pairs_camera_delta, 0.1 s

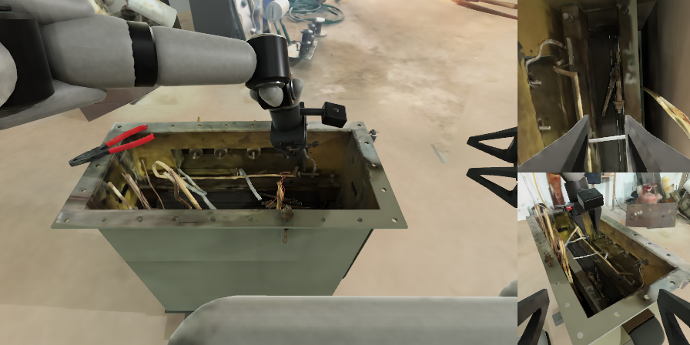R 359 -26 421, -85 -24 47, 50 -62 61, 89. L 81 -50 571, 27 57 78, -10 82 -57, 29. Base. Camera 1086, 0 -70 -72

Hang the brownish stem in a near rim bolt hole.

R: position x=+0 y=+0 z=+0 rotation rx=+0.1 ry=-0.1 rz=+0.0 | L: position x=+4 y=+8 z=+18 rotation rx=-1.0 ry=-2.7 rz=+7.5 grip=+1 | base forward=+0 left=+0 turn_left=+0.0
